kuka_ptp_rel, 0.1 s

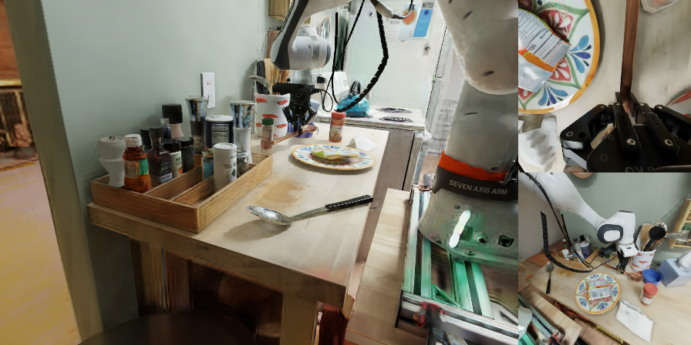R joints -9 30 -30 -111 20 137 44, 489 -381 56, -1 -1 -100, 99 -11 -1, 16. Camera 109 649 293, 43 -83 -35, -88 -47 3

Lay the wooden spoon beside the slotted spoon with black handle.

PTP_REL {A1 1.63, A2 -2.26, A3 -0.69, A4 -2.82, A5 -1.37, A6 0.82, A7 2.44}
GRIP(0.0)
